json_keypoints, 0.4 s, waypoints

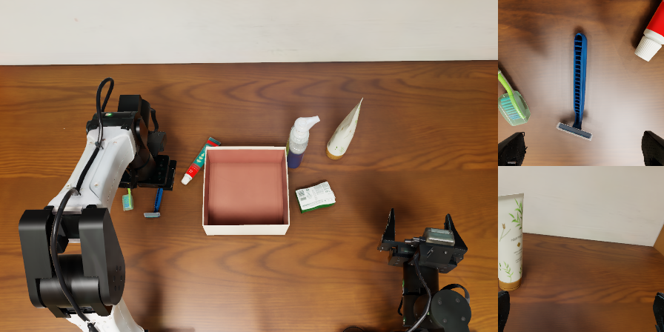R 240 -284 199, 97 -22 -5, -21 -96 21, 93. L 361 250 88, -2 0 -100, -10 -99 0, 77. Camera 70 50 857, 39 -2 -92, -3 -100 1
{"right": {"points": [122.7, -257.3, 204.9, 251.3, -229.7, 187.2, 227.9, -338.0, 210.6]}, "left": {"points": [363.1, 250.3, 207.5, 355.9, 201.9, 87.7, 365.9, 298.4, 87.4]}}

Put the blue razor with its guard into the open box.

{"right": {"points": [122.7, -257.3, 205.0, 251.3, -229.7, 187.4, 227.9, -337.9, 210.8]}, "left": {"points": [362.2, 254.0, 134.3, 356.4, 225.4, 14.5, 363.5, 282.4, 14.3]}}
